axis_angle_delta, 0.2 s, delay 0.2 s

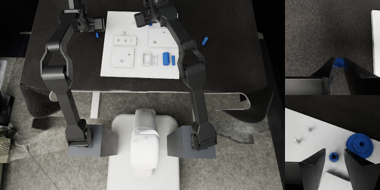R 600 -37 68, 59 21 -78, 33 -94 0, 29. L 552 279 53, 55 3 -84, 6 -100 0, 11. Camera -46 -7 838, 29 1 -96, 1 -100 0

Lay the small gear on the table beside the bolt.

right position: 0.1 0.0 0.1; gripper: 2.9
left position: 0.1 0.8 -2.9; rotation: 0.06 -0.12 0.99 0.5; gripper: 0.6
